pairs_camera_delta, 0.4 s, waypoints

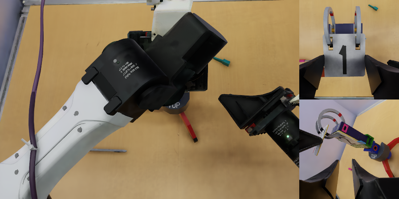R 155 -4 659, -56 -73 40, 55 3 84, 25. L 38 -53 636, 10 -36 93, 99 -1 -10, 75. Camera 854, -10 -43 -90

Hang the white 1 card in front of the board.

R: rotation rx=-0.1 ry=+0.0 rz=+0.0 grip=-1 | L: position x=+5 y=-2 z=+1 rotation rx=+12.9 ry=+1.4 rz=-2.7 grip=-13
